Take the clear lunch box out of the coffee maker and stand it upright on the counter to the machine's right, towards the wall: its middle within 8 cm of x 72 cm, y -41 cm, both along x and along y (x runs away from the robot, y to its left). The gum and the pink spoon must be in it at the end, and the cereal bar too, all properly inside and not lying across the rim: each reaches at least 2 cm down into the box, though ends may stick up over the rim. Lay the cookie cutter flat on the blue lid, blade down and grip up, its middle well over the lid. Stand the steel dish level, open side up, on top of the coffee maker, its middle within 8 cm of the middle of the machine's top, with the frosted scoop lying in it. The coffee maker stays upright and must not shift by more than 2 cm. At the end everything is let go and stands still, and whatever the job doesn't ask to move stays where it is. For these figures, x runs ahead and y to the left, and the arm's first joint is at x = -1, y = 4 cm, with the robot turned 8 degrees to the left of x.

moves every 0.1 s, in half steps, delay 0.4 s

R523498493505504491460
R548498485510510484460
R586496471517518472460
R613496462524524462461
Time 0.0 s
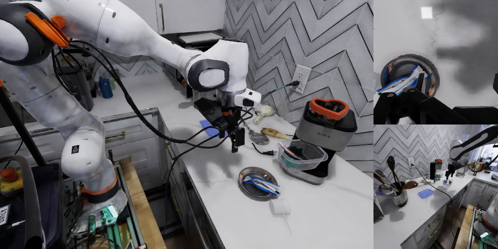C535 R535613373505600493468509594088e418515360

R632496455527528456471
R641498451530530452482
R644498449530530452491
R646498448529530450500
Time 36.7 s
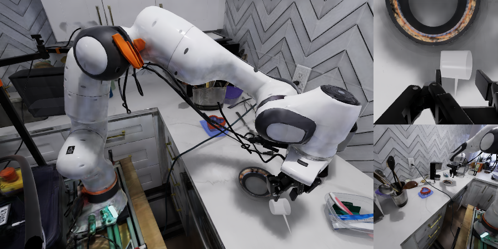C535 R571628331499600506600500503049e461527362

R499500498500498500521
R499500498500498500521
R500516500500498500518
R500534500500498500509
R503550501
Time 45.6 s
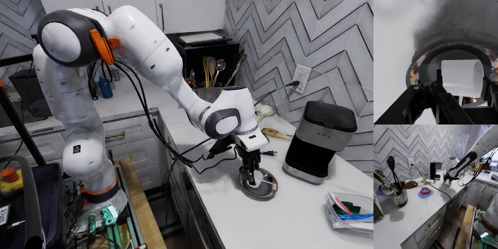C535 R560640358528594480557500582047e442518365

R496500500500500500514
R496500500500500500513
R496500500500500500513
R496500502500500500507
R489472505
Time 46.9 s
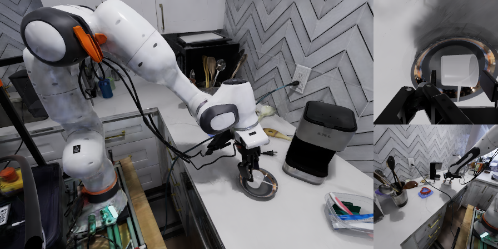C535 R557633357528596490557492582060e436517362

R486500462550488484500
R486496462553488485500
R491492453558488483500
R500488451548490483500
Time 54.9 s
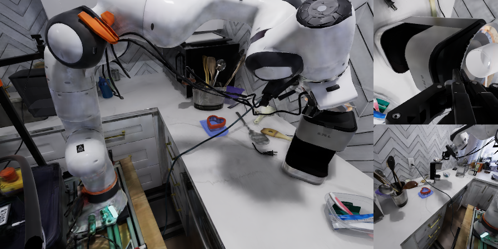C535 R601574369551575542558434548004e449521365

R508502498
R504502500
hold
hold
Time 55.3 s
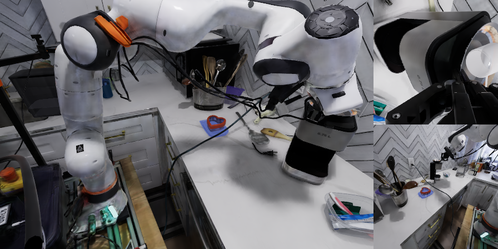C535 R604576368552574542558433547004e453523367

hold
hold
hold
hold
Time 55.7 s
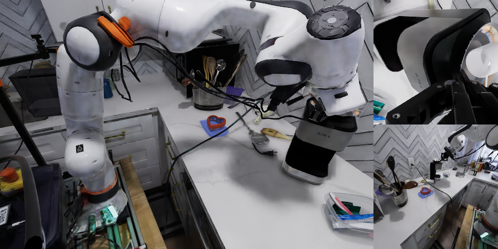C535 R605576368552574542557433547004e454523367

hold
hold
hold
R498502501498500501521
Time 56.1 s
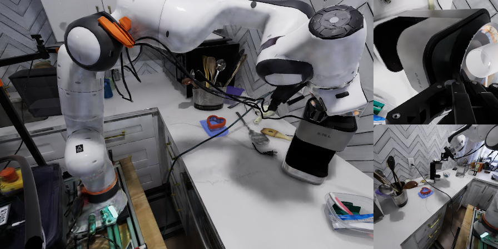C535 R605576368552574542557433547004e454524367

R498502501498500501521
R497502499498500501520
R499498498500500500510
R487476486
R473456477
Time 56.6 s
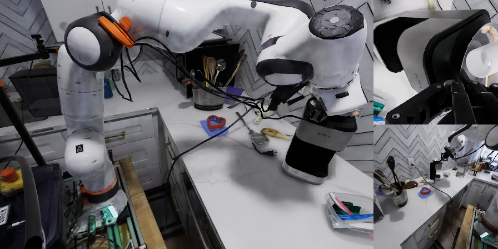C535 R605576369551575542558433547010e454524367

R459434467
R446420462
R442420464
R444428467
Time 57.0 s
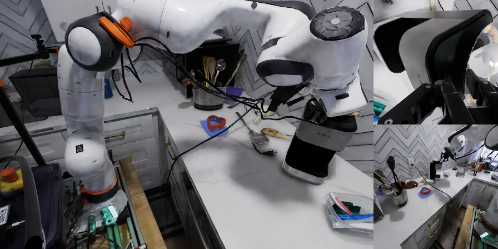C535 R605576367551575542558434547025e454523366

R457454481
R471478492
R482496500
R487504502500504504500
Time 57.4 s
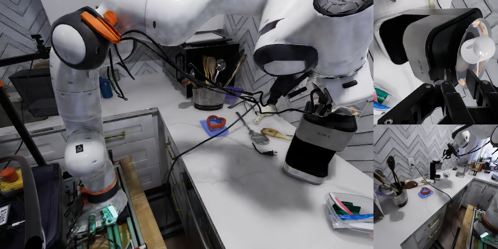C535 R599565361552574543556433549025e449521364

R487504502500504504500
R487502502
R490498503
R491496504
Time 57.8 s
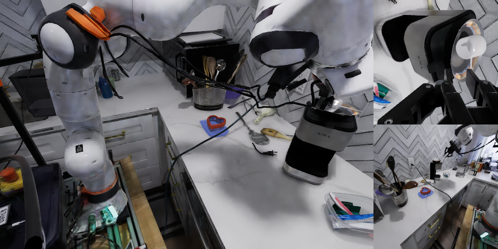C535 R597562360552574543556433549025e447520363

R495496503
R496496500
hold
hold
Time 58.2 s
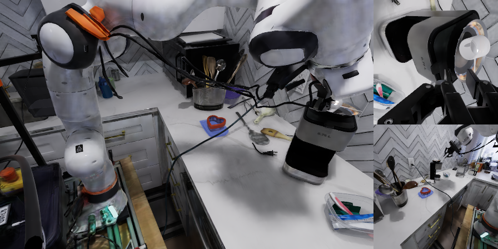C535 R596563360551575542557434548025e446520362

R504502498
R505502497
R505502497
R505500497
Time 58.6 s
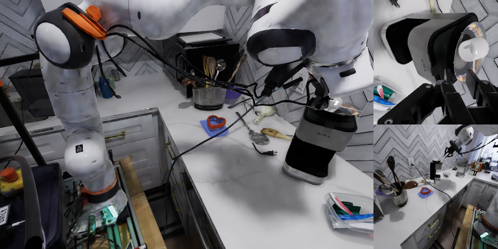C535 R595562361551575543558434548025e445519362

R505500497
R504500498
hold
hold
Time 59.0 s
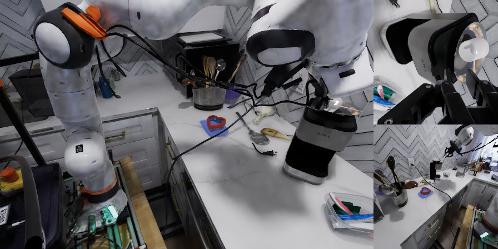C535 R595562361551575543558434548025e445519362

hold
hold
hold
hold
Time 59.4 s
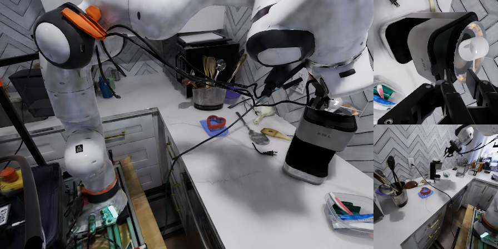C535 R595562360551575543558434547025e445519362

hold
hold
hold
hold
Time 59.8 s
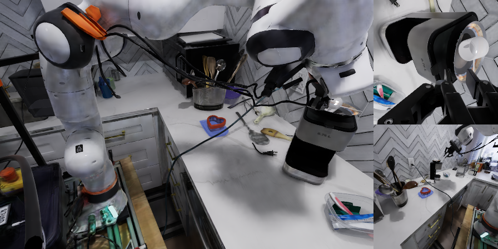C535 R595562360551575543558434547025e445519362

hold
hold
hold
hold
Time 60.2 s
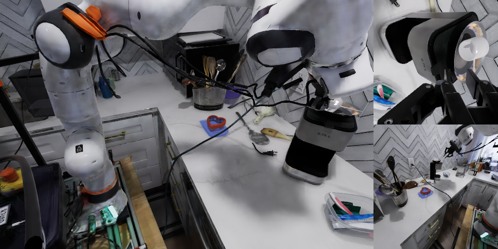C535 R595562360551575543558434547025e445519362

done
